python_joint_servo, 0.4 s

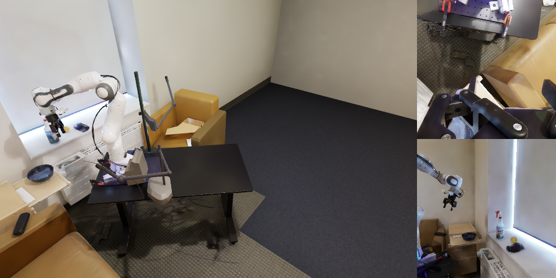R joints 4 -23 -12 -134 7 93 -17, 343 -12 380, -28 24 -93, -7 96 27, 90. Camera -537 1568 1367, -9 -82 -57, -99 11 0
arm.servo_j([0.063, -0.406, -0.215, -2.344, 0.127, 1.632, -0.297])
arm.gripper.move(0.090)

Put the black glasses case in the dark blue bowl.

arm.servo_j([0.126, -0.202, -0.155, -2.198, 0.110, 1.733, 0.048])
